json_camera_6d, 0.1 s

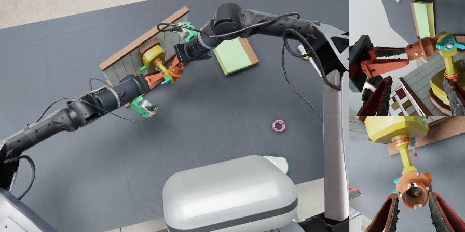R 20 -158 840, -47 26 85, 83 -21 52, 29. L -57 -114 810, 70 -44 56, -55 17 82, 51. Camera 1029, 0 -27 -96
{"right": {"position": [0.020, -0.158, 0.840], "rotation": [-0.316, -0.942, 0.114, 0.827, -0.215, 0.520], "gripper": 0.029}, "left": {"position": [-0.057, -0.114, 0.810], "rotation": [0.456, 0.882, 0.118, -0.549, 0.175, 0.817], "gripper": 0.051}}

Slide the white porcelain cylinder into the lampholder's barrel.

{"right": {"position": [0.026, -0.160, 0.831], "rotation": [-0.311, -0.942, 0.122, 0.833, -0.209, 0.512], "gripper": 0.047}, "left": {"position": [-0.057, -0.115, 0.810], "rotation": [0.456, 0.882, 0.118, -0.549, 0.174, 0.817], "gripper": 0.050}}
